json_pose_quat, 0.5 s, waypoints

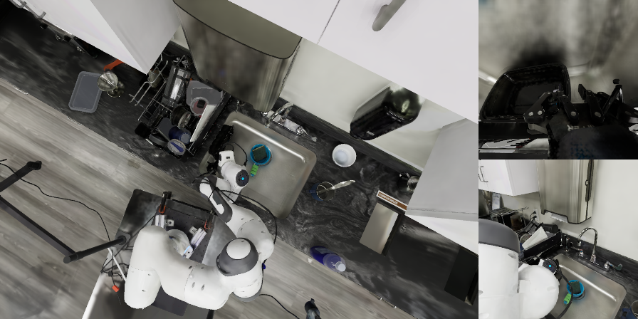R 456 -21 92, 21 56 -80, -92 38 3, 45. Camera 304 -224 1346, 16 5 -99, 31 -95 0
{"arm": {"position": [0.456, -0.021, 0.092], "rotation": [0.253, -0.525, 0.791, 0.186], "gripper": 0.045}}

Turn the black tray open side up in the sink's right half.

{"arm": {"position": [0.463, -0.020, 0.089], "rotation": [0.260, -0.524, 0.789, 0.185]}}
